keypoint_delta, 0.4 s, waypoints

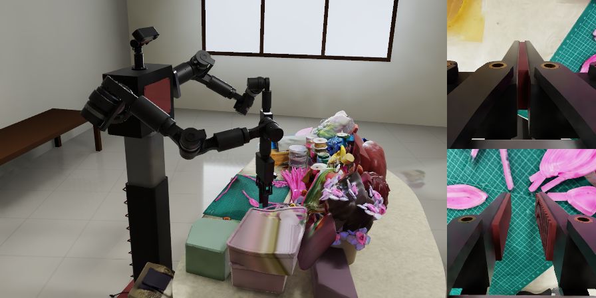R 168 833 1639, 2 99 16, 36 14 -92, 22. L 213 779 2073, 1 100 -1, 17 -1 -99, 0. Camera 888, 0 34 94, 100 0 0

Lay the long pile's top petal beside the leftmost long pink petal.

R517504547510508468519497481 L500500500
